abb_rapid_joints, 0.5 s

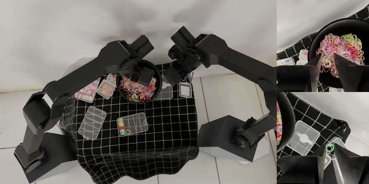R joints -24 101 73 -53 -1 4, 283 -192 66, 12 10 -99, 53 -85 -2, 15. L joints 7 128 116 -69 -5 -28, 280 18 85, 17 -8 -98, -46 -89 0, 27. Camera -2 6 829, 27 -2 -96, -9 -100 0
T_ROB_R: MoveAbsJ [-24.2,101.0,73.0,-53.2,-0.6,4.1], vmax, fine, tool0;
T_ROB_R: g_MoveTo 14.9;
T_ROB_L: MoveAbsJ [6.6,128.1,116.3,-68.7,-5.0,-28.1], vmax, fine, tool0;
T_ROB_L: g_MoveTo 26.7;

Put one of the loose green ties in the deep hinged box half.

T_ROB_R: MoveAbsJ [-26.4,100.5,70.5,-50.9,-0.9,-3.6], vmax, fine, tool0;
T_ROB_R: g_MoveTo 8.3;
T_ROB_L: MoveAbsJ [7.2,132.8,123.2,-72.0,-4.1,-27.5], vmax, fine, tool0;
T_ROB_L: g_MoveTo 26.3;
